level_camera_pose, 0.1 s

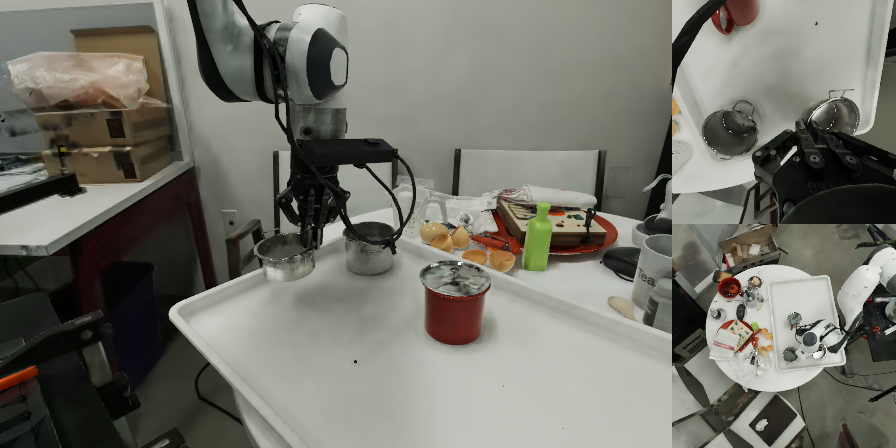R -59 305 649, -12 99 -11, -84 -16 -52, 10. Camera 403, -2 39 92, 100 6 0
R485576412488599489416484448010

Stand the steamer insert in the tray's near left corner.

R477578405487599491416484449000
